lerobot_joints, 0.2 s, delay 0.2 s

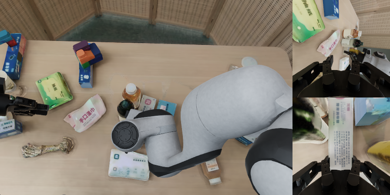R joints -8 21 46 -149 -73 155 76, 295 35 29, 19 -6 -98, -27 -96 0, 50. L joints 28 20 16 -132 -47 93 26, 356 370 136, 6 -89 -45, 4 -45 89, 45. Camera 112 12 895, 38 -1 -92, 5 -100 3
{"right_j1.pos": -7.7, "right_j2.pos": 21.2, "right_j3.pos": 45.5, "right_j4.pos": -149.4, "right_j5.pos": -73.2, "right_j6.pos": 155.0, "right_j7.pos": 75.5, "right_grip.pos": 58, "left_j1.pos": 28.4, "left_j2.pos": 19.9, "left_j3.pos": 16.4, "left_j4.pos": -132.0, "left_j5.pos": -46.7, "left_j6.pos": 93.5, "left_j7.pos": 26.4, "left_grip.pos": 53}

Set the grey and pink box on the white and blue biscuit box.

{"right_j1.pos": -9.5, "right_j2.pos": 17.3, "right_j3.pos": 47.4, "right_j4.pos": -151.9, "right_j5.pos": -69.5, "right_j6.pos": 156.8, "right_j7.pos": 73.0, "right_grip.pos": 11, "left_j1.pos": 28.4, "left_j2.pos": 19.9, "left_j3.pos": 16.4, "left_j4.pos": -132.0, "left_j5.pos": -46.7, "left_j6.pos": 93.5, "left_j7.pos": 26.4, "left_grip.pos": 53}
